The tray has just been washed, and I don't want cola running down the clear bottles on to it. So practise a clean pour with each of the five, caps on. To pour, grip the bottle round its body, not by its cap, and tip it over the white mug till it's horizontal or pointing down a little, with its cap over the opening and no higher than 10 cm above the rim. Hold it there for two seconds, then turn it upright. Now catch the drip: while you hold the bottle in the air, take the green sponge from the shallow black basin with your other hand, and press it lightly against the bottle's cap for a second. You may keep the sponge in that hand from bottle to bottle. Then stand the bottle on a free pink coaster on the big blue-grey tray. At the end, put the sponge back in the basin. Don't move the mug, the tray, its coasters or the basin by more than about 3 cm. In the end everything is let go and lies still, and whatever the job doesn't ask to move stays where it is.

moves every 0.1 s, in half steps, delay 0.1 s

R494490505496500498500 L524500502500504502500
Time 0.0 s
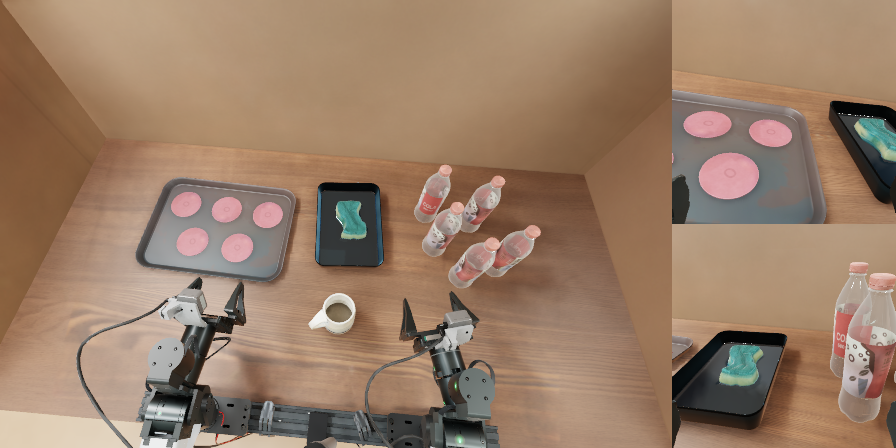C561 R550675303484503599599502516098 L441682313518511598597481485098

R487480507490500499500 L546502501498506502500
R481462510488500497500 L565500504498506504500
R481432512491502495500 L561498506498498504500
R483422514493506495500 L557500510494494505500
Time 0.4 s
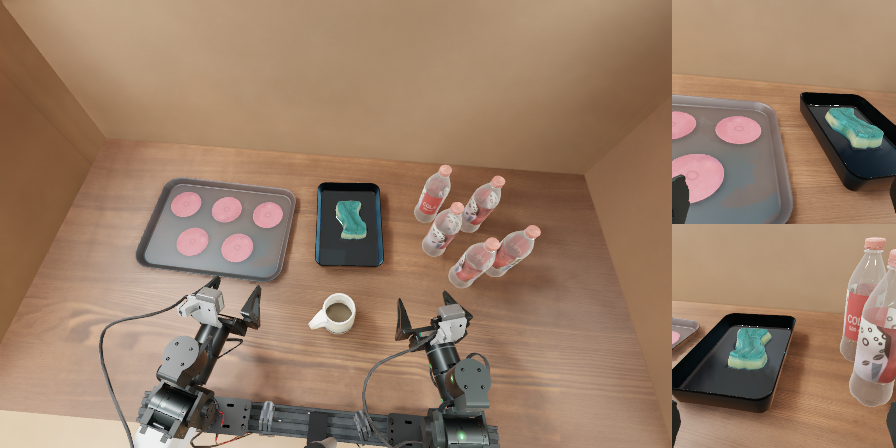C561 R547676304481513597598504519098 L455682312530512594594483472098

R491438511498506496500 L525500510496488504500
R493440513498508496500 L527488511500488502500
R491440513494508497500 L545466512506492497500
R483430516492506497500 L567472511502498500500
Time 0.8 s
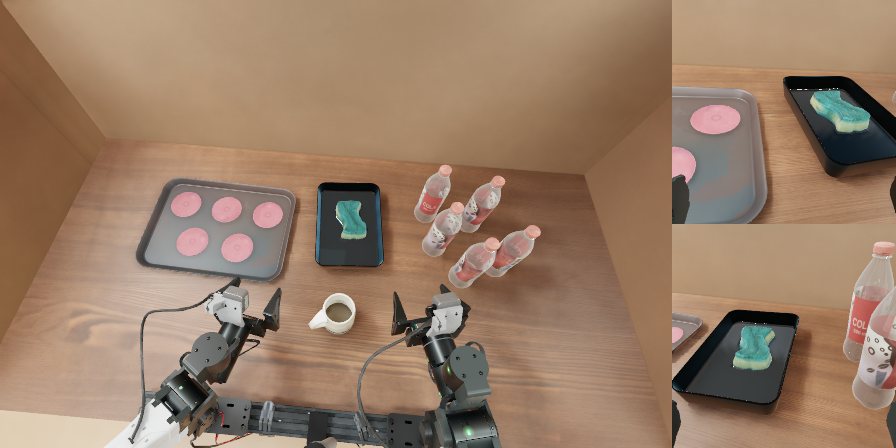C561 R543671306482522596598502518098 L465686312532518593595487470098

R493436513498506498500 L541472512504494498500
R491436513498506500500 L544468514506496495500
R487436513494504499500 L558466512508500495500
R480428516492504499500 L580468512506504495500
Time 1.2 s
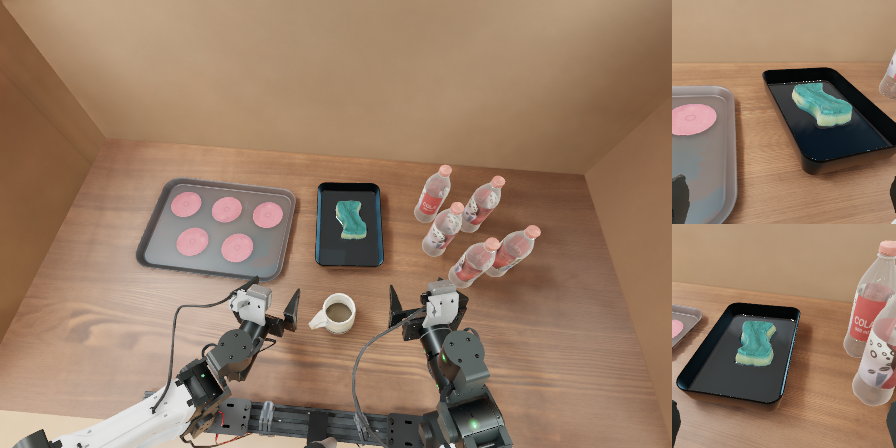C561 R541666308483530594599501517098 L475686313534520592594490467098

R485434514 L559474510
R485434514498504502500 L559472510506502495500
R483436514494504501500 L569468511507504493500
R478426518492504501500 L586472511506508495500
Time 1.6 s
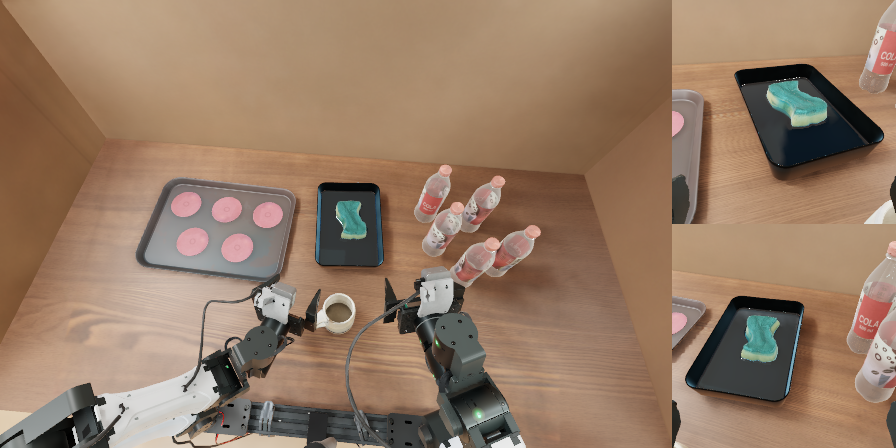C561 R538661310485538591599500517098 L486687314538521590592493462098

R481434514 L567476509506506495500
R483434514498504502500 L567474507508506495500
R481436514492504501500 L575476509508508497500
R476426519492504501500 L589478509506510499500
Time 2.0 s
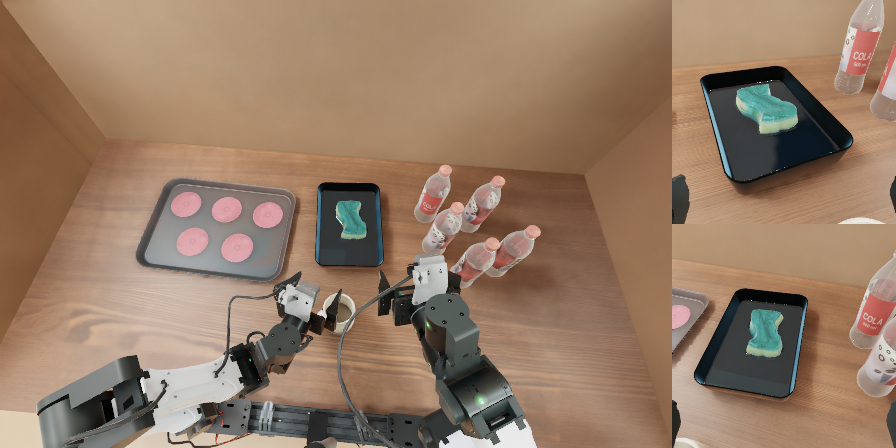C561 R535655311486547587599500516098 L498687315543521588590494457098

R480434516 L569476507506506499500
R481436514498502504500 L571476505508508497500
R481436512494502503500 L579478506508510497500
R474424517494502503500 L591482507508512499500
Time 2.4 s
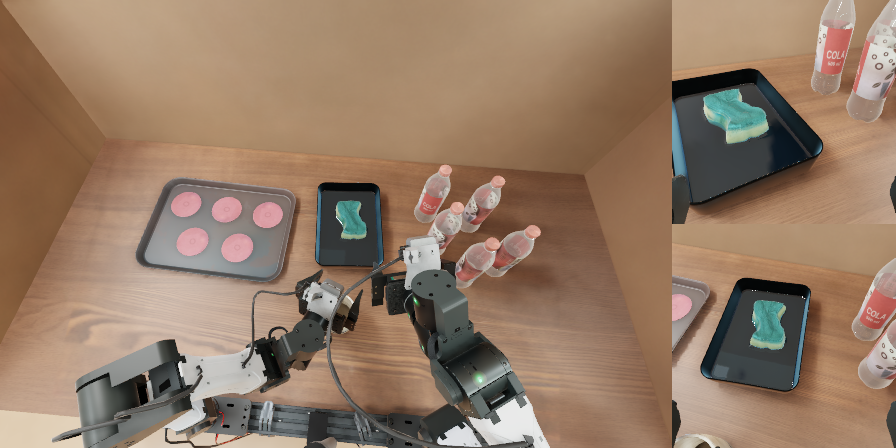C561 R532650314488555583599499515098 L510688315547522585588496452098

R477436514498502504500 L575480505508510497500
R481442514498502504500 L572480501508512497500
R483448512496502502500 L576482500508512497500
R483452512 L591486501508514497500
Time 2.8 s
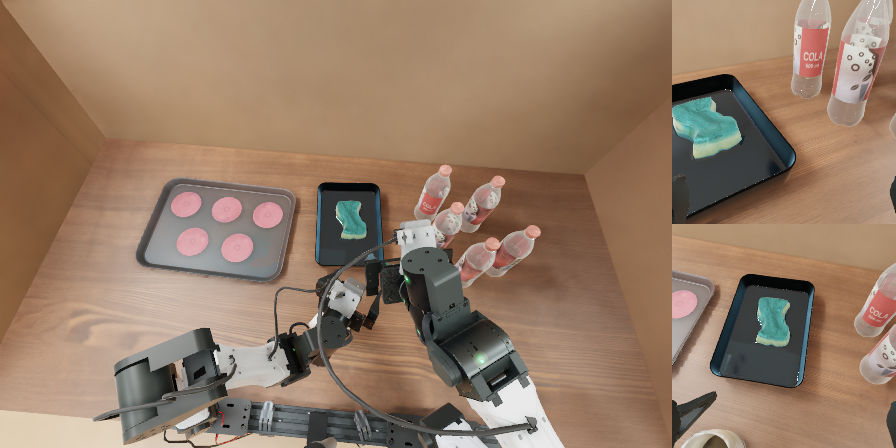C561 R529645315489561578599499515098 L520689316550521584586498449098

R487462507506502503500 L599488500508516497500
R494470503506502503500 L602490500506518497500
R496472500506502503500 L578488498506516497500
R496472502506500503500 L578492496506516495500
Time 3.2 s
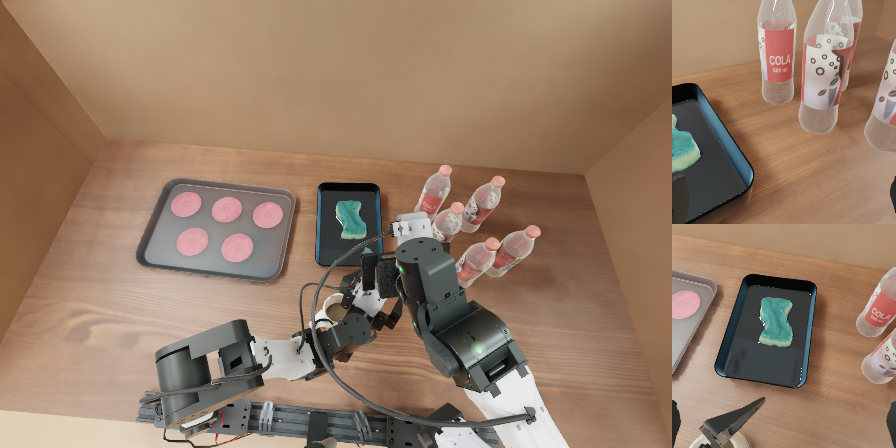C561 R528644316489561578599500515098 L534690317556520580582500443098

R496472502506500503500 L586498495508516495500
R496478502506500501500 L600504496508518495500
R498488500 L580498494506516497500
R498496500 L578498496506516495500
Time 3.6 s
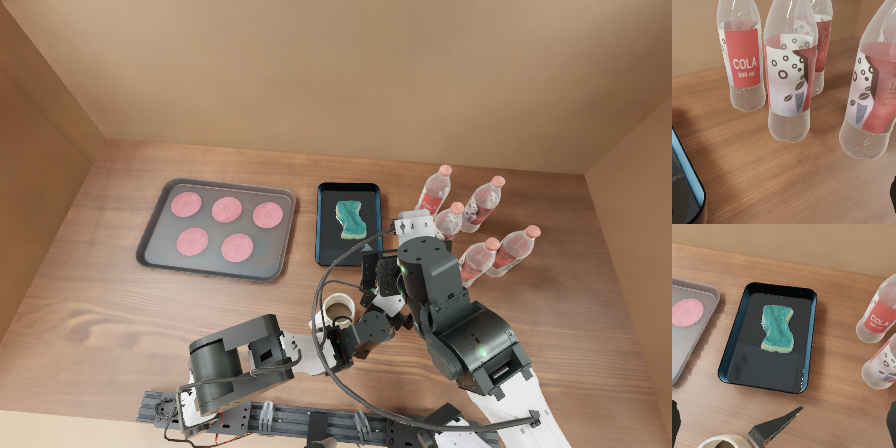C561 R528641316488559580599500515098 L546694318561519577578501438098

L586496497507516493500
L598508494508518495500
L580506492506516497500
L578502496506514495500
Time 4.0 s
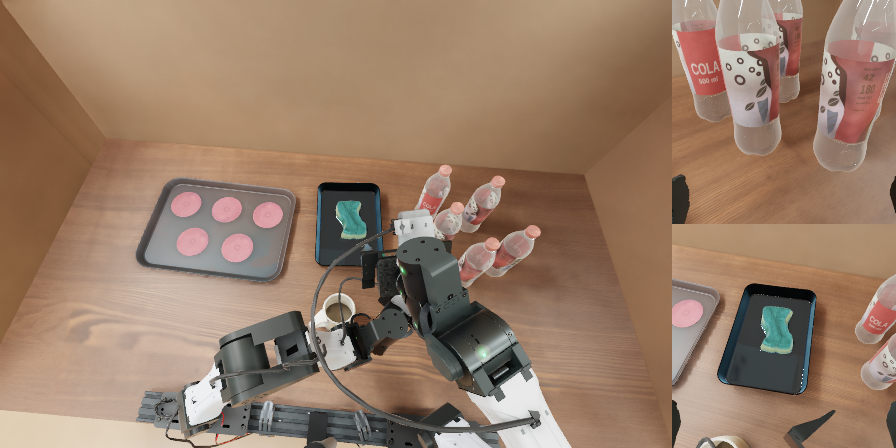C561 R528640316488559580599500514098 L557698318566518573574501433098

L579498502506514495500
L579506502506514495500
L568512497506512497500
L556508496504510500500
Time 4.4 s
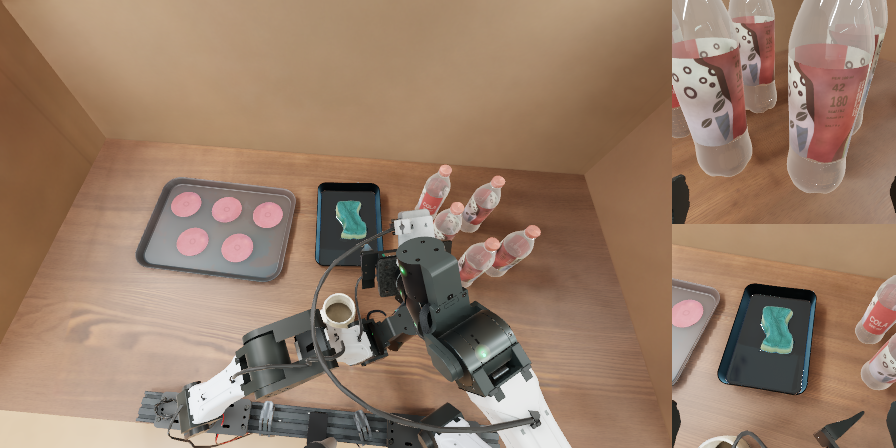C561 R528640316488559580599500515098 L568700320569515571571501430098

L546502499504510500500
L540496502504508498500
L535498505504506496500
L529502507
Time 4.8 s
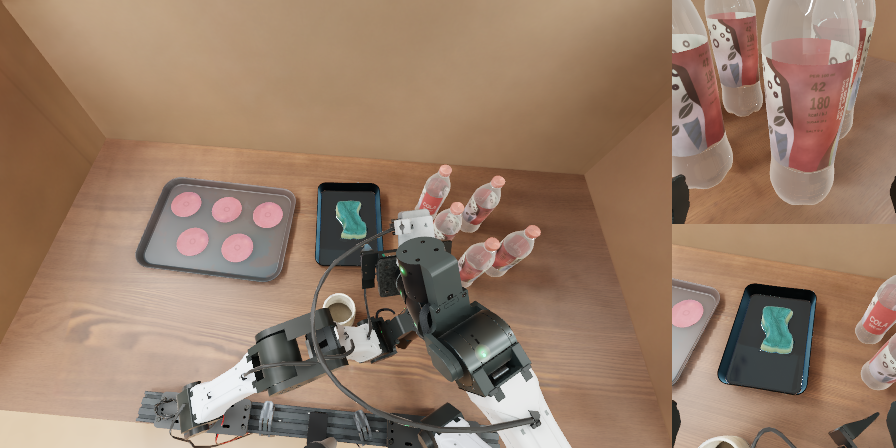C561 R528640316488559580599500515098 L573701321571514569570501428098

L527504507
L527500507
L527498507
L523498506
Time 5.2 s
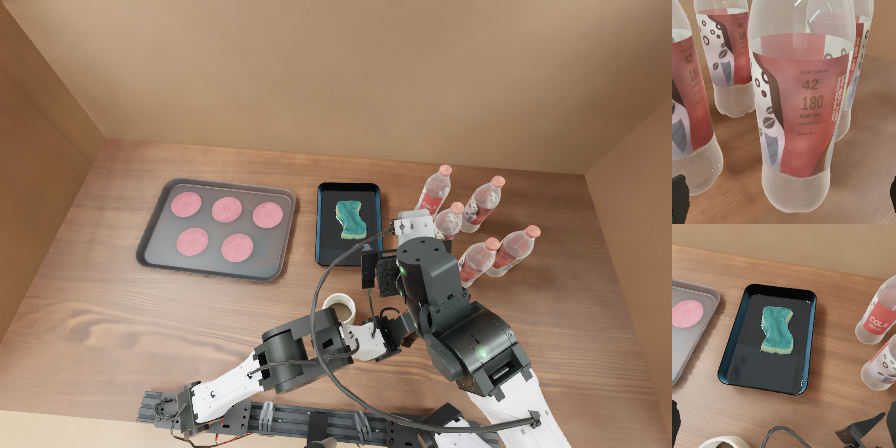C561 R528640316488559580599500515098 L575702321571514569569501428098

L517496504
L514496503
L514494501
L512494501
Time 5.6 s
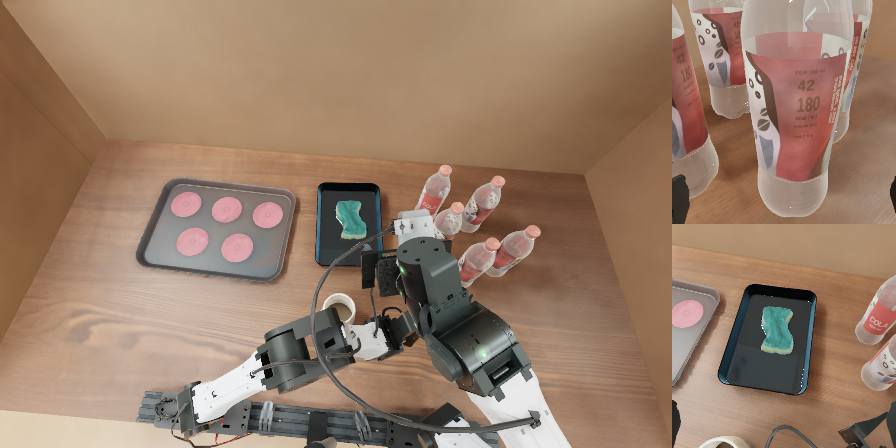C561 R528640316488559580599500515098 L576703321572514568569501428098

L512494501
L512494501
L510496501
L506498499
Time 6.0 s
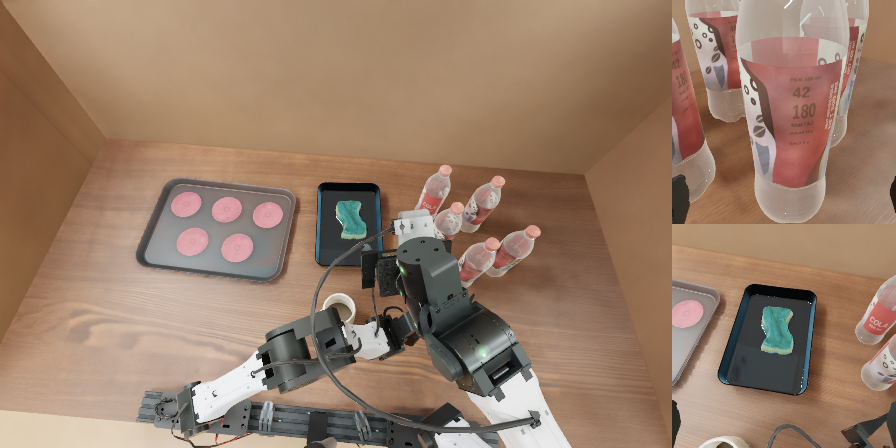C561 R528640316488559580599500515098 L577702322572513568568501427098

hold
hold
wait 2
L518506516
L531510531
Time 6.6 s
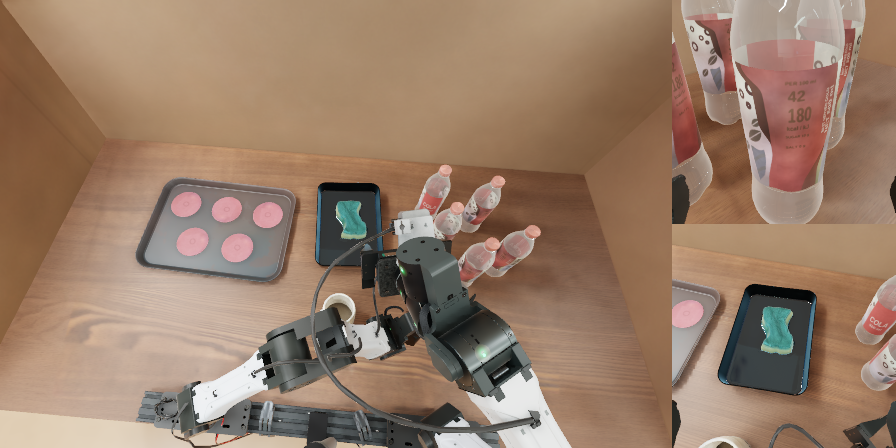C561 R528640316488559580599500515098 L579702322573513568568501427098

L525510530
L521510532
L521506532
L523502530
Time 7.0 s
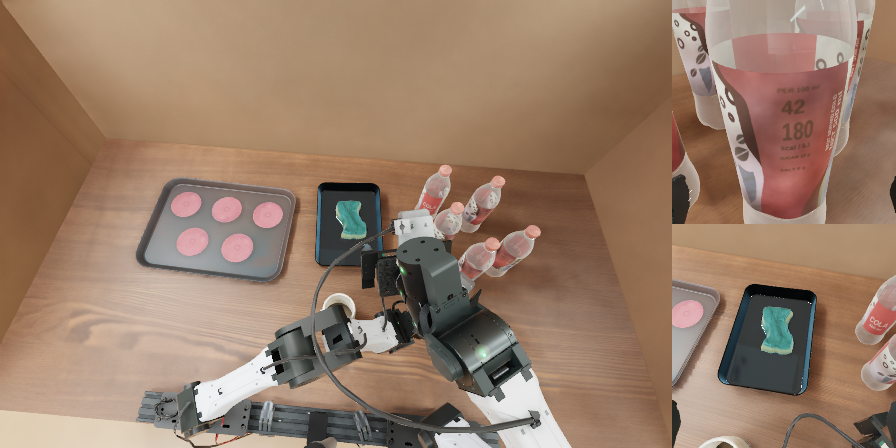C561 R528640316488559580599500515098 L584704326573514567568501427098

L519504526
L514504523
L512504519
L510504519
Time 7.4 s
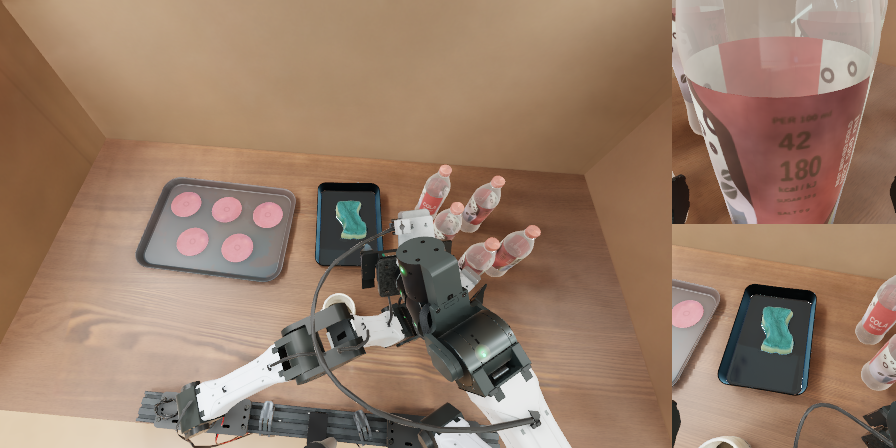C561 R528640316488559580599500515098 L588705329573513567568501426098

L508504519
L508504519
L506502518
L501502514
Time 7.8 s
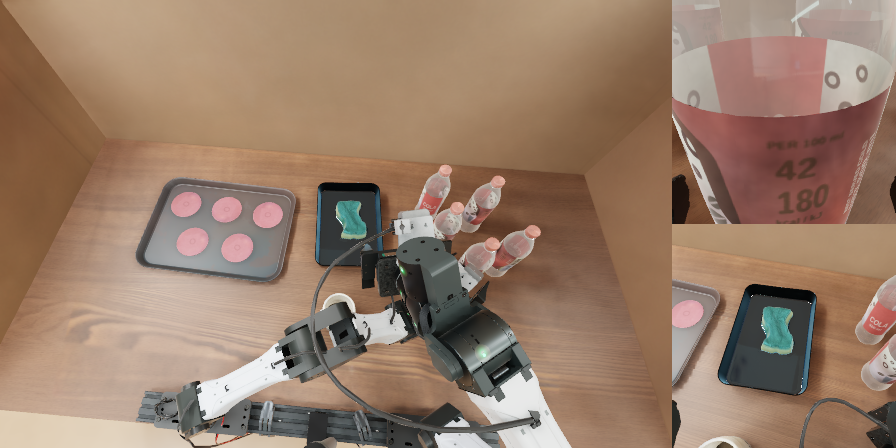C561 R528640316488559580599500515098 L590706331573513567568501426098

L499500510
L497500508
L497500508
L497502508
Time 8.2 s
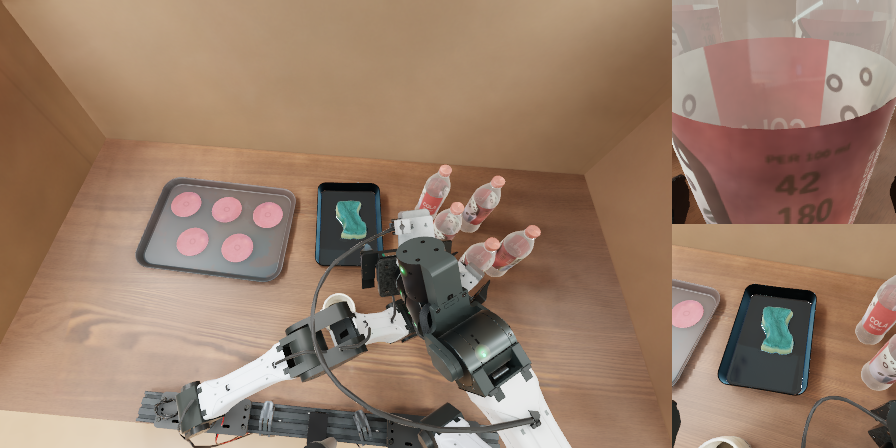C561 R528640316488559580599500515098 L590706332573513567568501426098

L497502508
L497502506
L496502504
hold
hold
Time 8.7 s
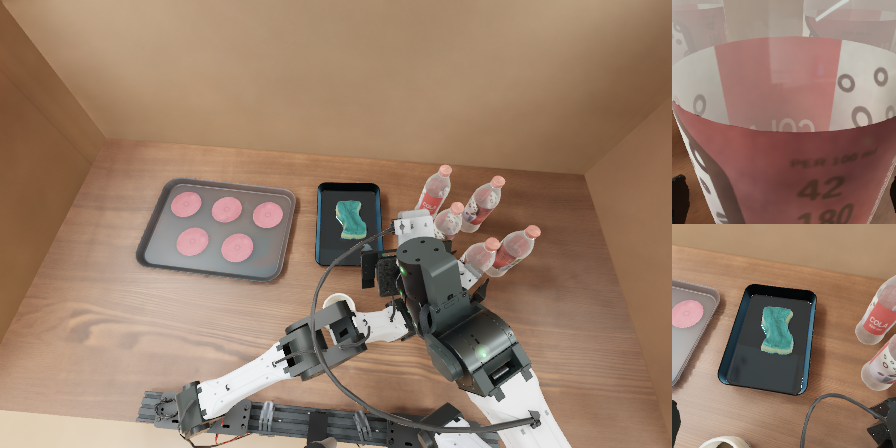C561 R528640316488559580599500515098 L590706333573513568568501427098

hold
L500500500500502500460
L500500500500502500460
L500500500500500500471
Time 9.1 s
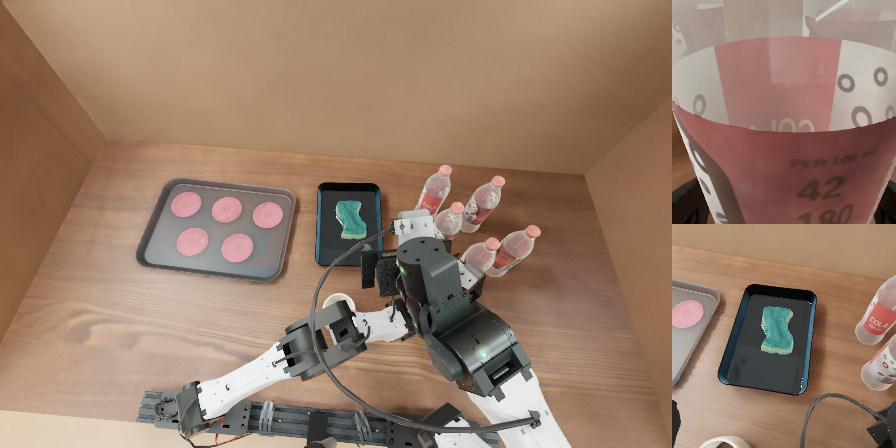C561 R528640316488559580599500515098 L590706333573513567568501426063

L498500500500500500486
L498500500500500500487
L498500500500500500487
hold
R496508519494500501492 L498478500
R493516535490500499492 L498454500
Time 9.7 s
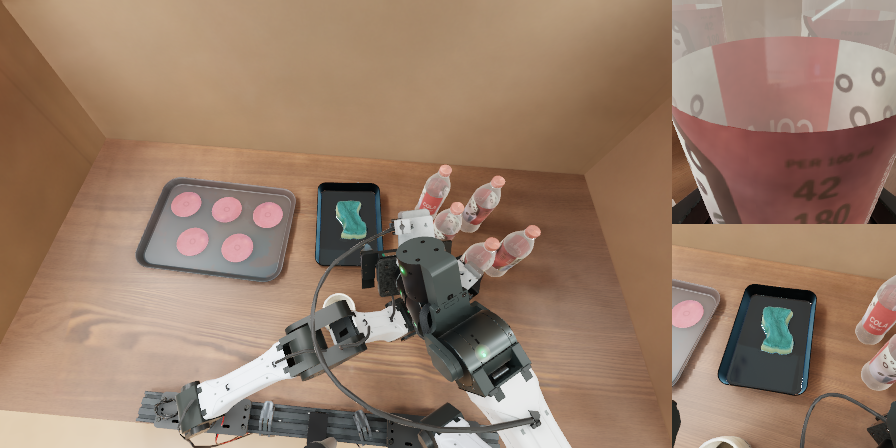C561 R527640317488559580599500515095 L590706333573513567568501426062

R489522551484500500500 L492432499
R491524555484500500500 L486408499
R492522559482498500500 L466392497
R492524559482498498500 L447376497503498492490
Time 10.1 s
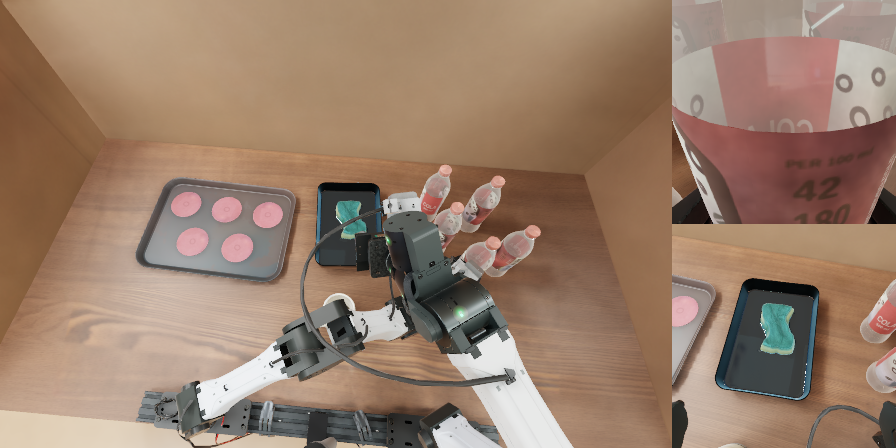C561 R525645326490566575599500513091 L587706332572519566567503426062

R490526563482496498500 L432374499507498487490
R490530565480494498500 L424372500508498483490
R494526559482494498500 L428382499508498483490
R494528559484494498500 L425398495507498485490
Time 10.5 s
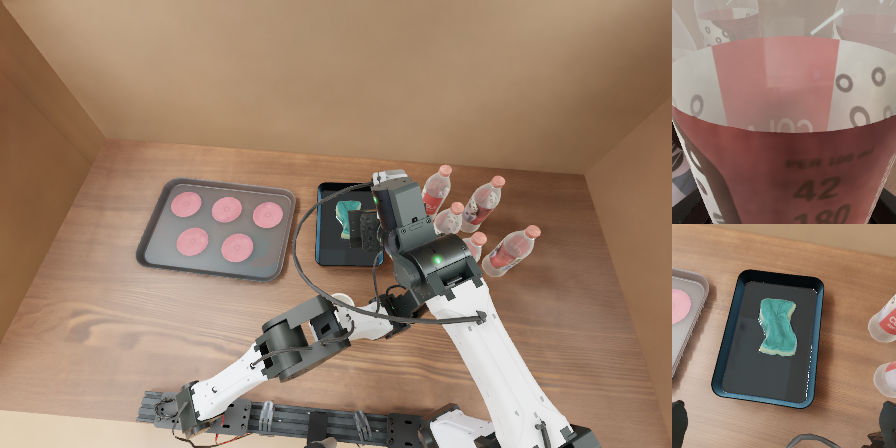C561 R523650338491574567599500513091 L575699333571520568568504427062

R492532559484494498500 L421410494507500487490
R494536563482494498500 L417414492507500487490
R499530546486494497500 L439416494507500485490
R498534544488494499500 L439414494509500485490
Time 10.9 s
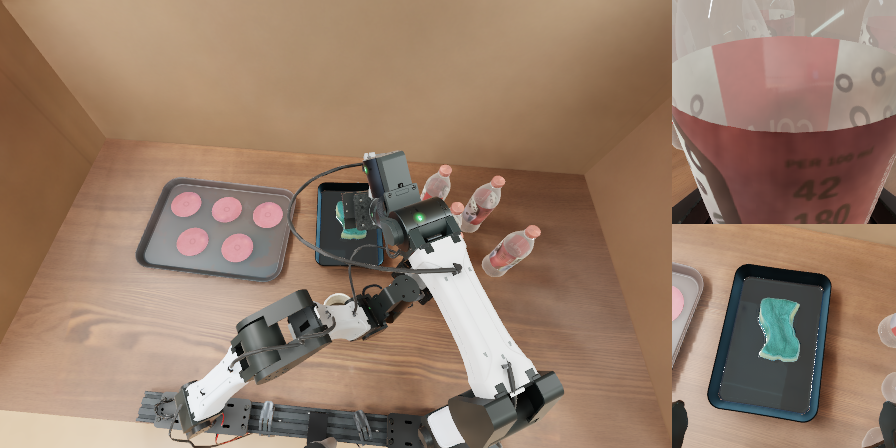C561 R521655348492579560599500514091 L562698332570521569569503428062

R499536546488494499500 L433418491509500485490
R498544557486494497500 L419422492507500487490
R500544542486496497500 L437422496507500487490
R502548538486496497500 L437422496509500485490
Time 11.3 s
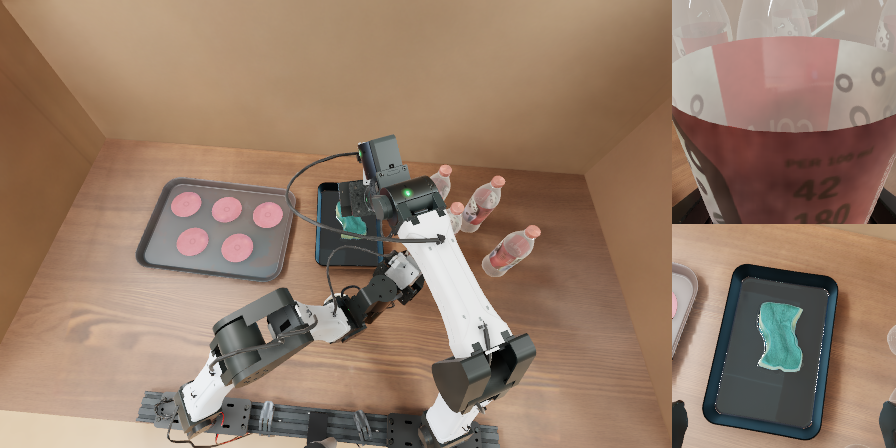C561 R519661356492583555599500515091 L550696332569521569570503429062

R504548538488496499500 L433424491509502485490
R503554546488496499500 L419432490507500487490
R505550534488496499500 L437432494509500487490
R505556528488496499500 L439432492509500487490
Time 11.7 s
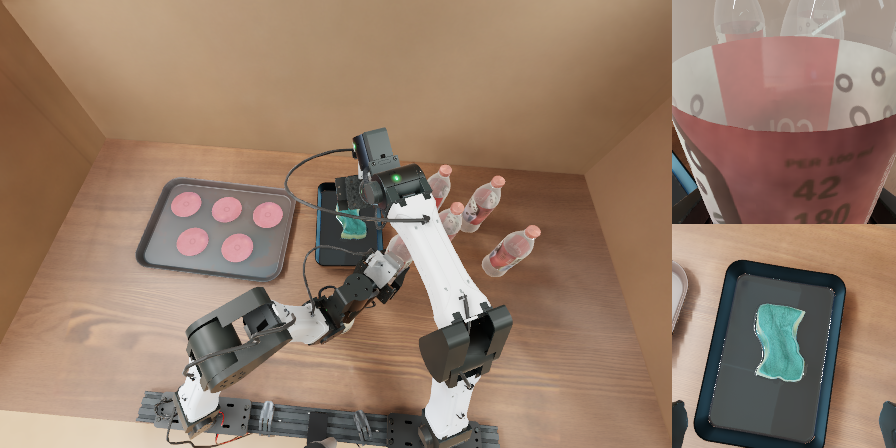C561 R518669362492586551599500516091 L538694332568520570571502430062

R505556526488496499500 L433436489509502487490
R503564532490498499500 L418438488509502489490
R507554525490498499500 L439438492509502489490
R506560518490500499500 L441440490509502489490
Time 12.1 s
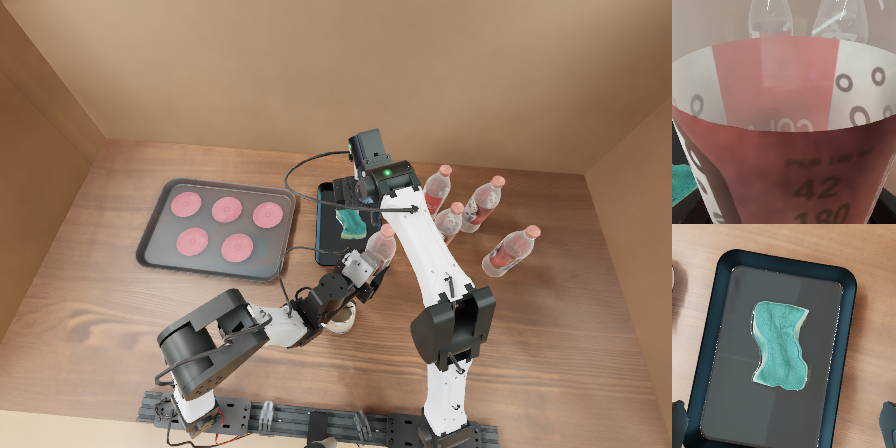C561 R517678366493588546599499516091 L526692332568520571572502431062

R504560516492500501500 L435442489509504489490
R501570514490502501500 L418446488509502489490
R506572503486502499500 L439446490509502489490
R505590493482504498500 L442448488511504489490
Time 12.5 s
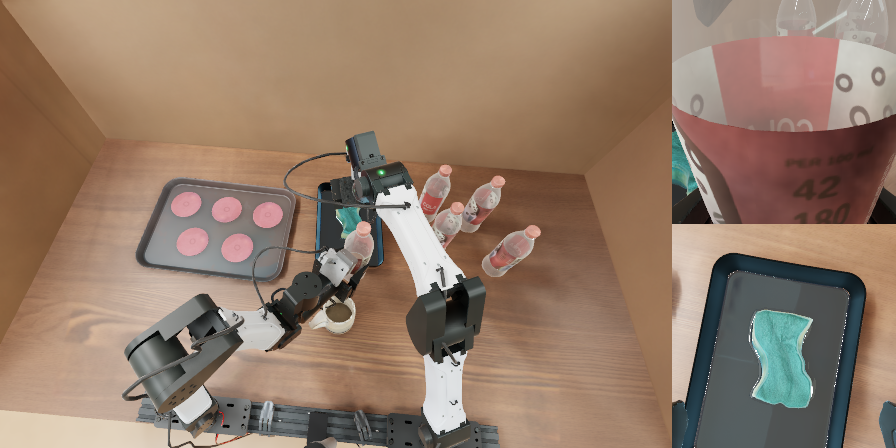C561 R516683369493588547599500516091 L513690332567520572573501432062

R503598488484508500500 L438452484509504489490
R502606484484510500500 L420454486509502491490
R506594481484508498500 L442452486509504491490
R502586480484506498500 L452454485509506491490
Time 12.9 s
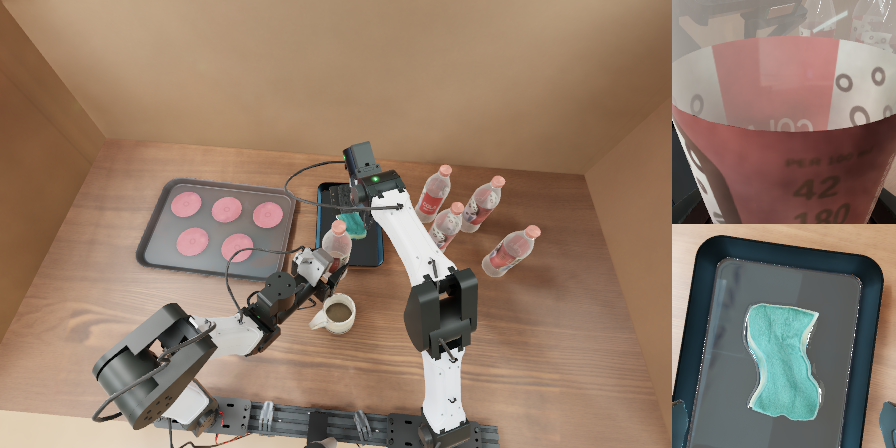C561 R516693370494590544599501512091 L501688332566518573574500433062

R500578482488504497500 L458462482509506493490
R500578480488504497500 L456470482508504495490
R502576480485504495500 L462470484508504495490
R504570479487504495500 L470470485508506495490
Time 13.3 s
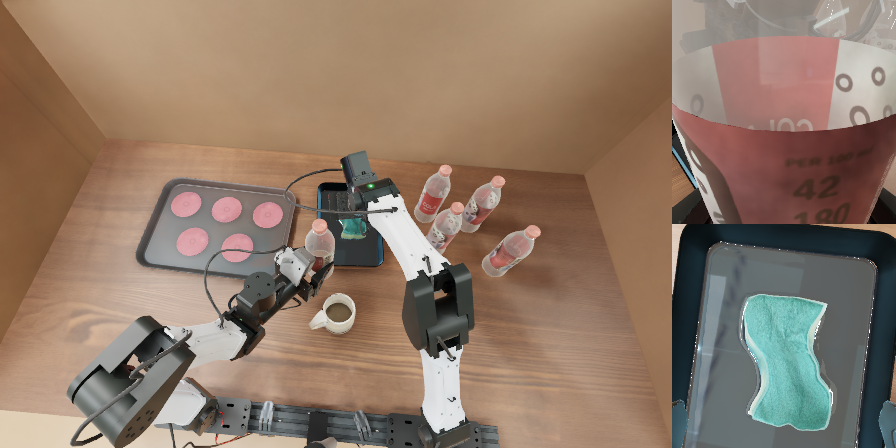C561 R515700369494590543599502511091 L494687331566517573574500433062

R504562481490504497500 L477470486508506495490
R506556479489502495500 L482472486508506495490
R506552481487502495500 L484474485508504495490
R506548483489502495500 L489474487508504495490
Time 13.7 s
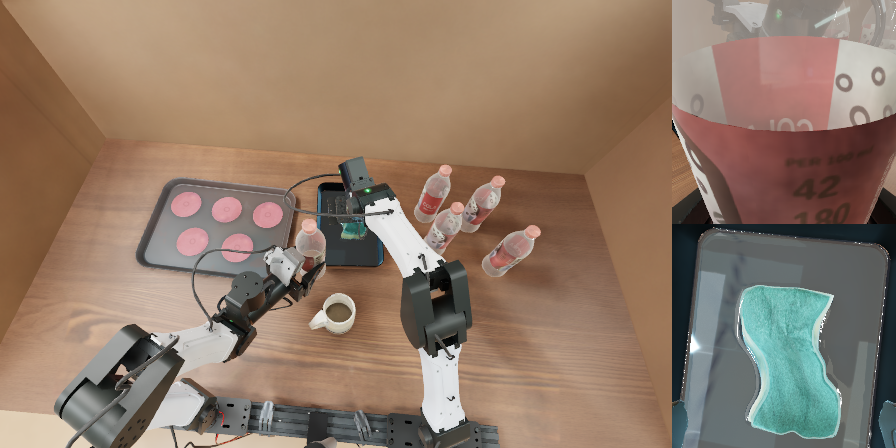C561 R514704369494590543600502510091 L490686330567516572573499432062

R506550483489502495500 L487474487508502495490
R506550483490502497500 L485472487508502495490
R506550481489500495500 L485472487508502497490
R506550481489500495500 L491474489508502497490
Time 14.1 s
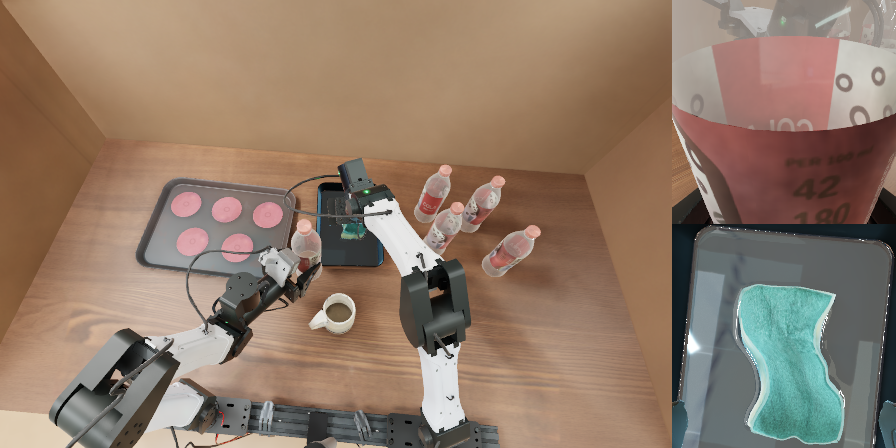C561 R514705369494590543600502509091 L488686330567517572574499432062

R506546481489500495500 L497474490508504497490
R508542481489500495500 L499478490508504495490
R508540481489500495500 L499476490508502495490
R508540481489500495500 L499476490508502495490
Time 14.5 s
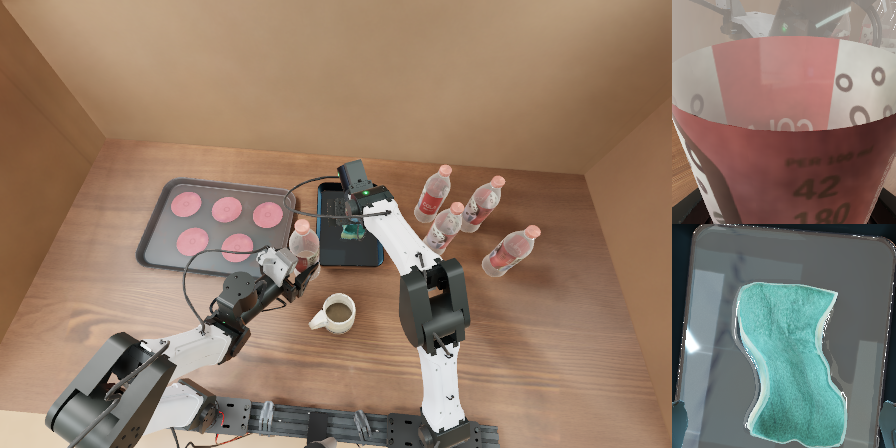C561 R514706369494590543600502509091 L487686330568516572573499432062

R508540481489500495500 L499476492508502495490
R507532485492500497500 L501478494506502497490
R505518491 L502482496
R502506496 L500492498
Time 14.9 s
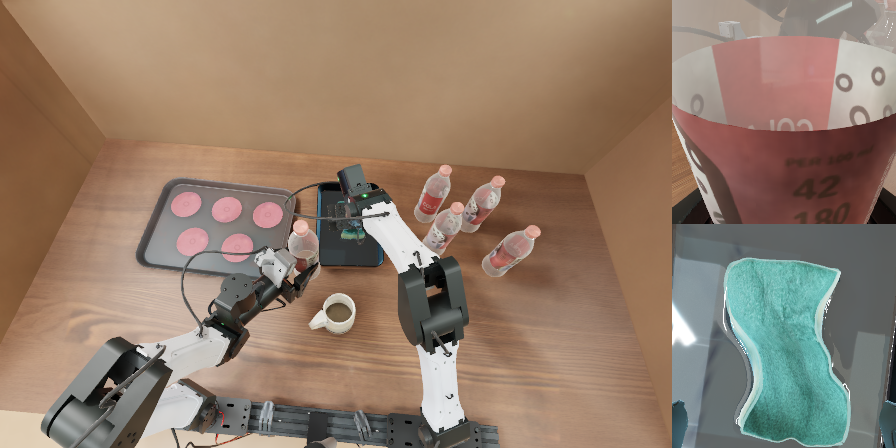C561 R515711367496592538600501509091 L487683329568513572573500431062

hold
L502506500
L500506500
hold
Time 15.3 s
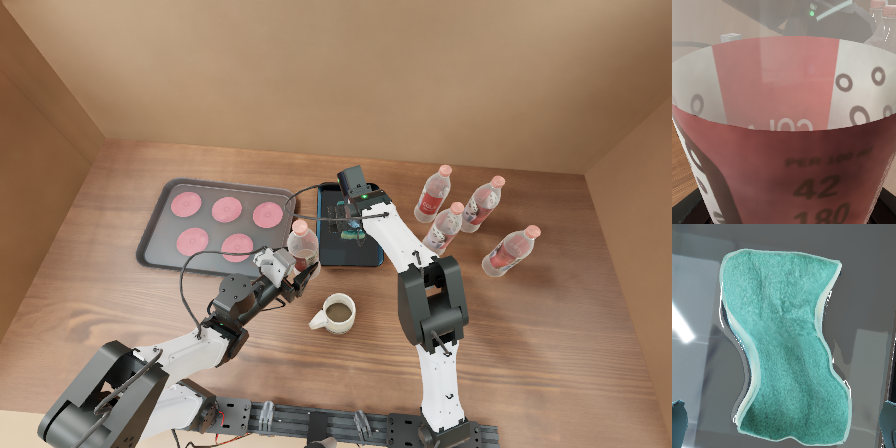C561 R515711367496592538600500509091 L487683329568513572572500431062

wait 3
R500496500
hold
R500496502
R500496502
R500496502
R500496502
R500496502
hold
R500496502
L500500500518502518490
R500496502 L500500500536504537490
L500500500563508564490
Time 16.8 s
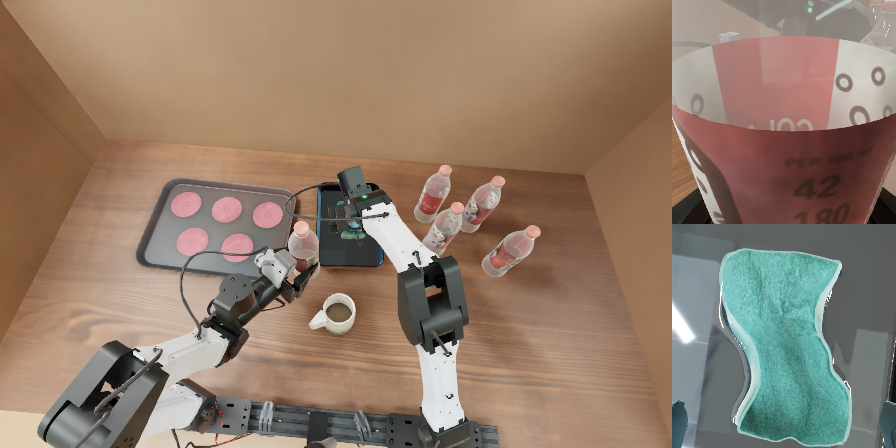C561 R515711367496592538600500509091 L487683329568514572571509430062

L500500500581512584490
L500500500596514599490
R500496502 L500498500603516608490
L500498500606516610490
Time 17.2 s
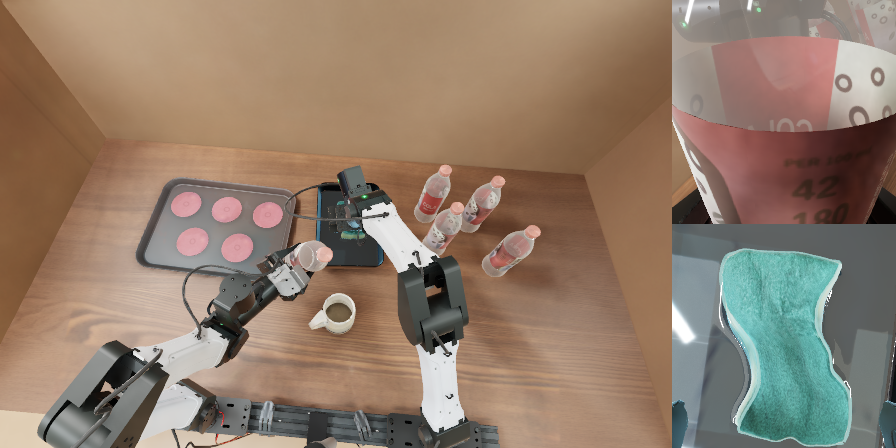C561 R515711367496592538600500509091 L487683329568514572549564441062

L500496500608516612490
L500492502598514599490
L500492502587514588490
L500492502567510566490
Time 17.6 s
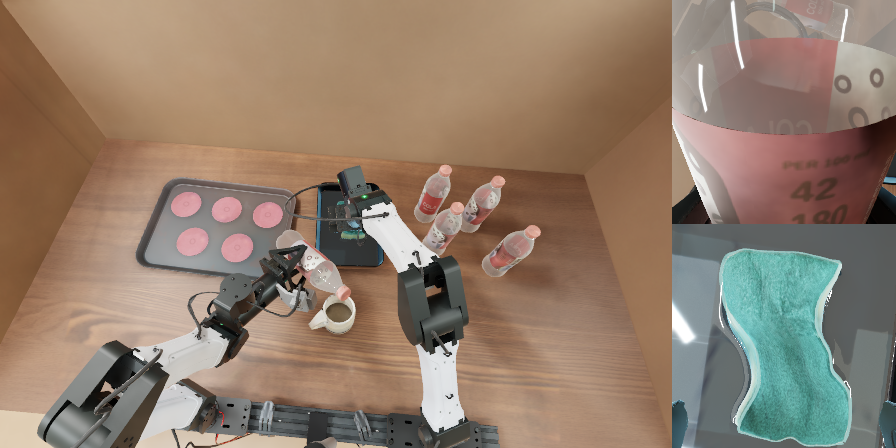C561 R515711367496592538600500509091 L487683329568514572502598479062

L500492502551508549490
L500490502533504531490
R500496502 L502490502520502516490
L502490502511500507490
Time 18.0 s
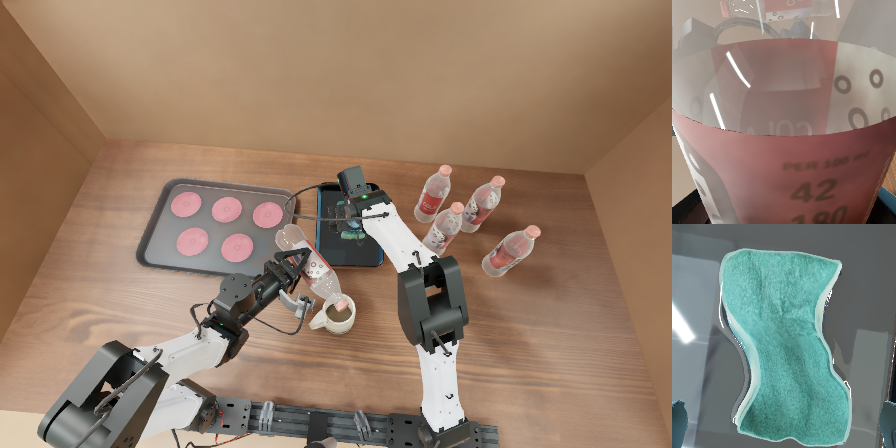C561 R515711367496592538600500509091 L487683329568514572481598499062

L500490502
L498490502
L498490502
L500492502
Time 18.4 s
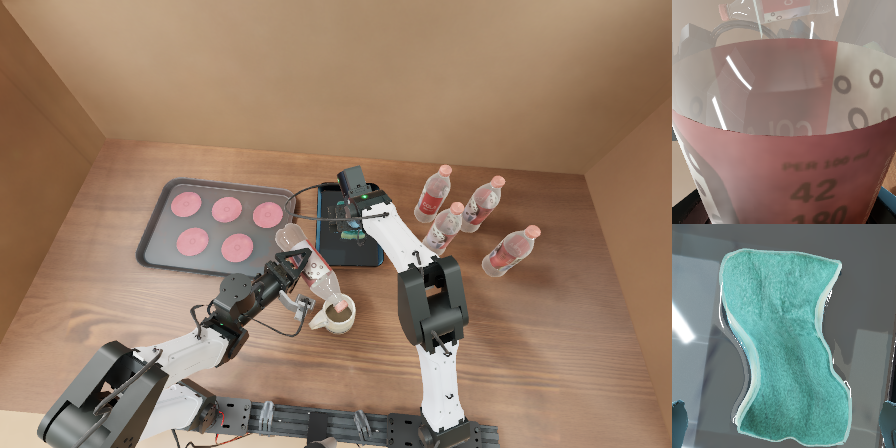C561 R515711367496592538600500509091 L487682329568514572479598501062

L498494502
L498496504
L498496502
L500496502
L500496502
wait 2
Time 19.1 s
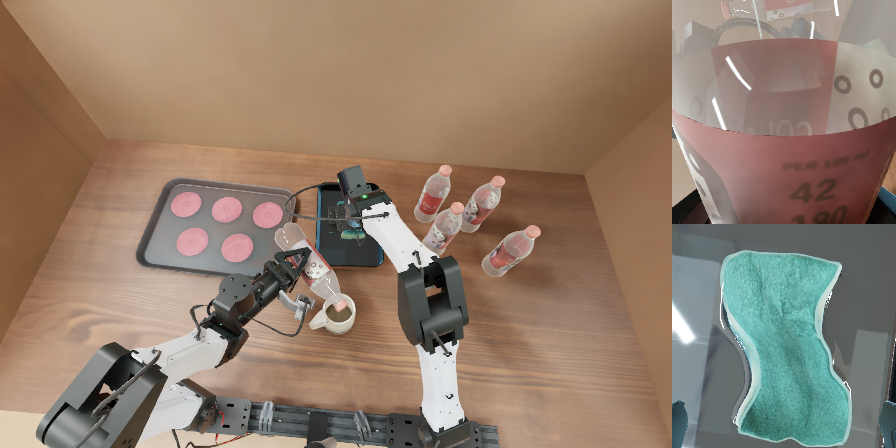C561 R515711367496592538600501509091 L487682329568513573479598501062

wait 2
R497520510
R496540521
R496544519
R499562514494498499500
R499568512494498497500
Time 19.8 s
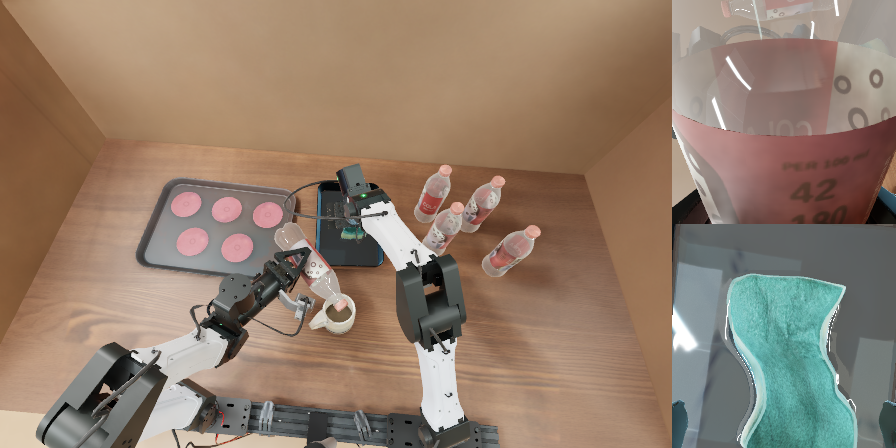C561 R514713370496591540600501509091 L487682329567513573480598501062

R498562516496496498500
R501558512496496498500
R503550510496496498500
R503546510
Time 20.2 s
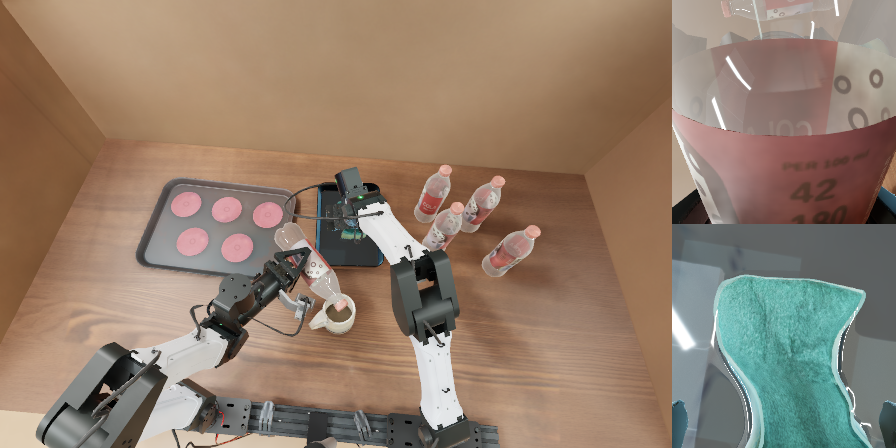C561 R514718372496592540600501509091 L487682329567513573480598501062

R501544510
R501546508496496498500
R503548506496496498500
R502546504496498498500
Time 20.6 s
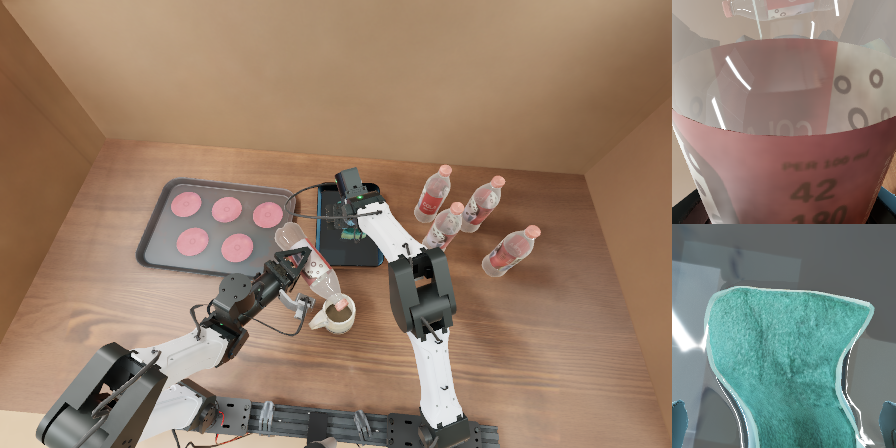C561 R513721374495591541600501510091 L487682330568513573480598501062

R502540502494498499500
R502534500494498499500
R504530500
R504532496494498497500
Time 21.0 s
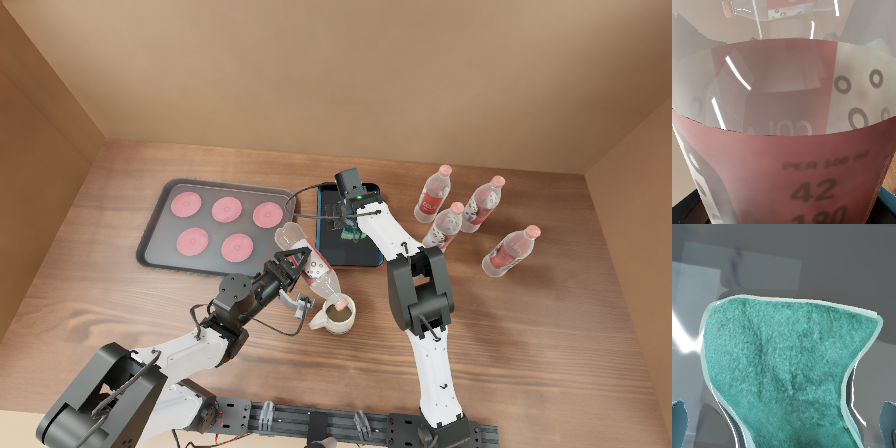C561 R513721375495591541600501510091 L487682330568513573480598501062

R505534493494498497500
R505532491494498497500
R503520494
R504510496
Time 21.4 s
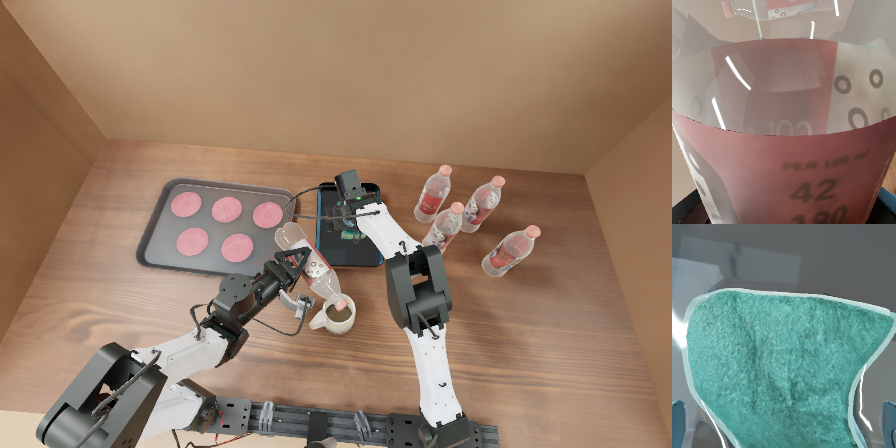C561 R514725375496592539599500510091 L487682330568513573480598501062

R502506496
R502504496
R502504496
R502504496
R502504496
R502504496
R502504496
R502504496
R502504496
R500504496
R502504496
R502504496
R502504496
R500504496 L500500500489500489490
R500504496 L500500500477498476490
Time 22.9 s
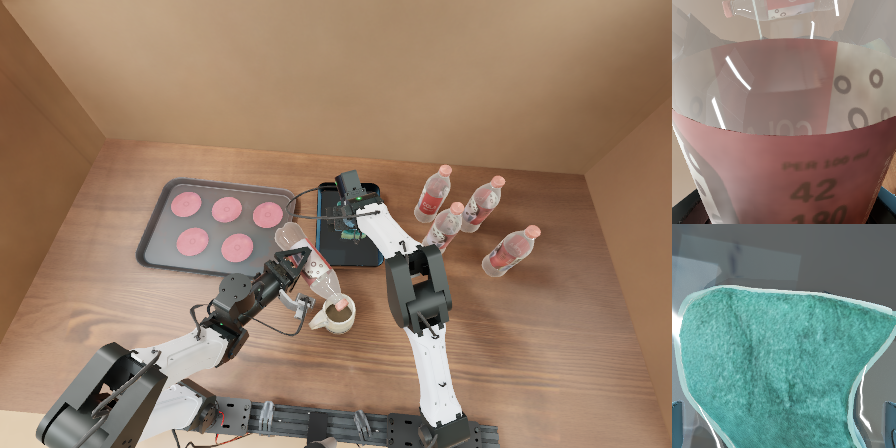C561 R514725375496592539599500511091 L487682330568513573481598501062

R502504496 L500500500453494450490
R502504496 L498500500432490428490
R500504496 L498502500414486408490
R500504496 L498502500401484395490
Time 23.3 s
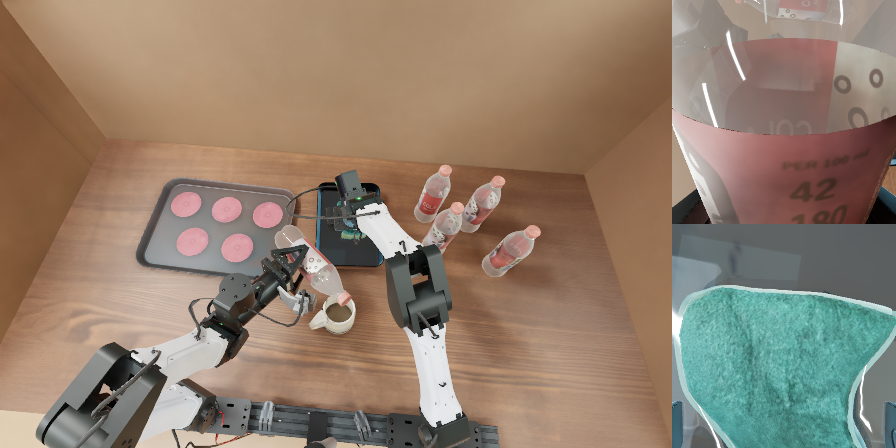C561 R514725375496592539599500511091 L487682330568513573509596474062

R500504496 L498502500394484388490
R500504496 L498504500390484386490
R500504496 L498506500397484392490
R500504496 L498506500401486397490
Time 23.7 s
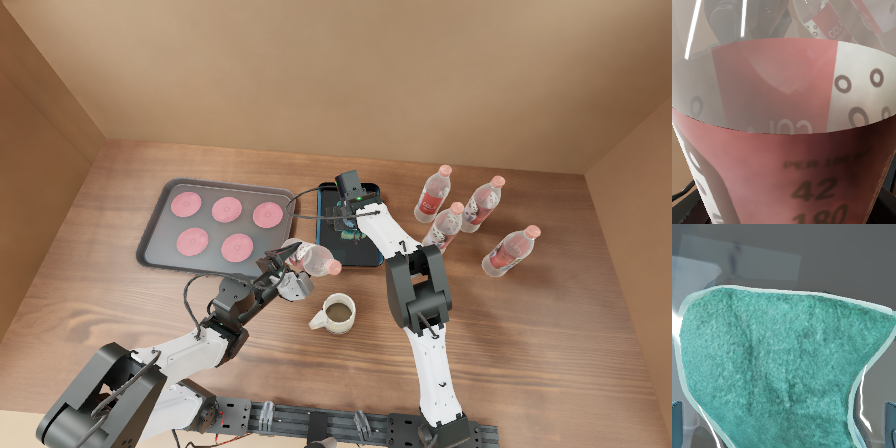C561 R514725375496592539599500511091 L487682329568513572557554438062

R500504496 L498508500419488418490
R500504496 L498508500437490434490
R500504496498500500460 L498508500460494460490
R500504496498500500460 L498510500476496478490
